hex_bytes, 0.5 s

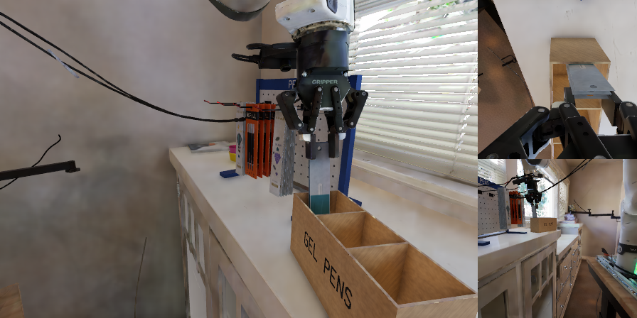R 127 96 385, 3 98 -18, 99 0 15, 33. Camera 272, 0 27 96, 100 0 0

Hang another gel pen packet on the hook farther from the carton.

7B280352E800800800C82
